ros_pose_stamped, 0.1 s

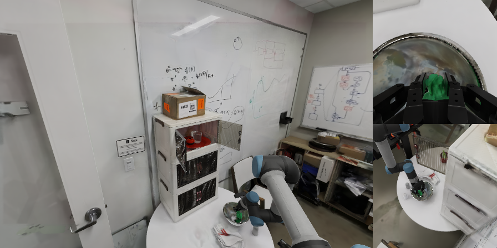R 638 -193 75, 46 -10 -88, -21 -98 0, 29. Camera 33 616 1107, 83 -47 -31, -50 -87 -1
pose: {position: {x: 0.6384, y: -0.1930, z: 0.0746}, orientation: {x: 0.965, y: -0.103, z: 0.241, w: 0.025}}
gripper: {position: 0.0291}

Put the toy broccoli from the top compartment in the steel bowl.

pose: {position: {x: 0.6384, y: -0.1931, z: 0.0746}, orientation: {x: 0.965, y: -0.102, z: 0.241, w: 0.025}}
gripper: {position: 0.0522}
